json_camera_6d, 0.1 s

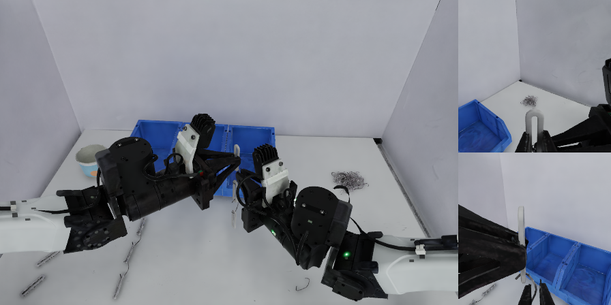R 27 48 576, -54 -54 65, 84 -35 41, 9. L 4 15 547, 83 -33 45, 55 55 -63, 12. Camera 706, 2 -76 -65
{"right": {"position": [0.027, 0.048, 0.576], "rotation": [-0.002, -0.764, -0.645, 0.845, -0.347, 0.408], "gripper": 0.009}, "left": {"position": [0.004, 0.015, 0.547], "rotation": [0.037, -0.769, -0.638, 0.554, 0.547, -0.627], "gripper": 0.012}}

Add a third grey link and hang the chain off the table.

{"right": {"position": [0.035, 0.059, 0.569], "rotation": [0.000, -0.763, -0.646, 0.841, -0.350, 0.413], "gripper": 0.036}, "left": {"position": [0.004, 0.014, 0.547], "rotation": [0.038, -0.769, -0.638, 0.554, 0.547, -0.627], "gripper": 0.009}}
